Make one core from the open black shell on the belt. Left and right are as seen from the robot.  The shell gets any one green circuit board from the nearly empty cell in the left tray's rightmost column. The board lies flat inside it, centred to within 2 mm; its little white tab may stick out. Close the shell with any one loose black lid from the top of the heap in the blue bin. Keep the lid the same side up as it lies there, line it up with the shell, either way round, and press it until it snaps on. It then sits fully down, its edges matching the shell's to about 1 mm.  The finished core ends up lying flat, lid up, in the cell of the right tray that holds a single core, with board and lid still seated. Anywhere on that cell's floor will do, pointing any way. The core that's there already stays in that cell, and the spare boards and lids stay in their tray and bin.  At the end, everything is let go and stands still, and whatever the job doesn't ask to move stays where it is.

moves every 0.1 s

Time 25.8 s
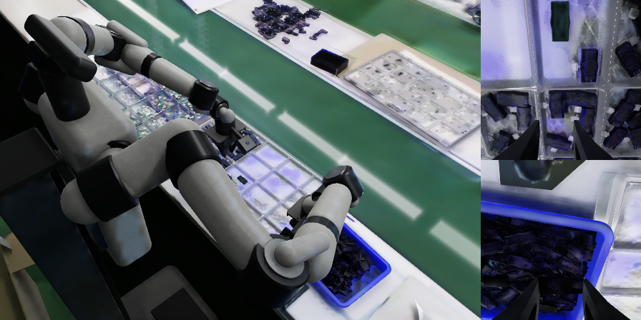C547 R542727385501600501426500567032e514642319 L490731460502600498426501433025e415651480

L476497532
L483498522499499500500
L483498522
L481497525498500499500
L476497529
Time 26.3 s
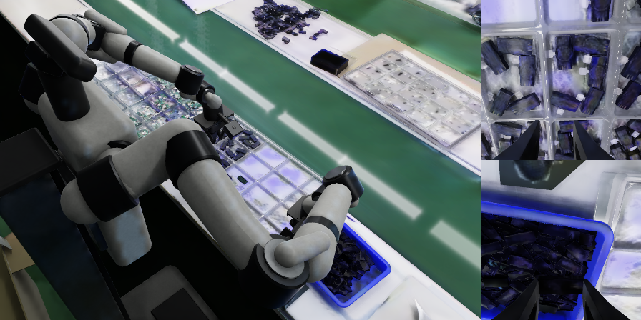C547 R542727385501600501426500567032e514642319 L481729474505600496425501434025e402644482

L481500523
L482500520499499500500
L481499522498501499500
L474498532
L481499524499498500500
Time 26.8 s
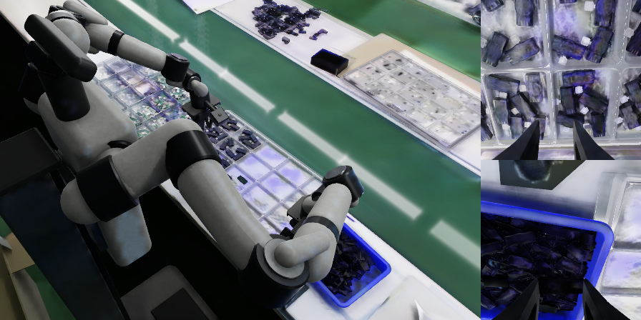C547 R542727385501600501426500567032e514642319 L471729485506600495425501434025e391638482

L483499521
L480499524
L476498531499499499500
L480499525
L481500522499499500500
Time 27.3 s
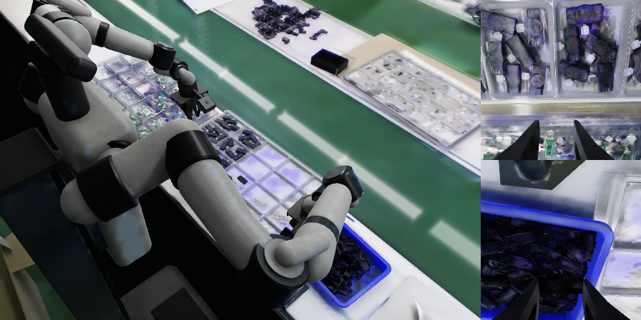C547 R542727385501600501426500567032e514642319 L462729496507600494425501434025e384633480

L481499524
L477498530498499500500
L480499524
L483500519499499500500
L484500518
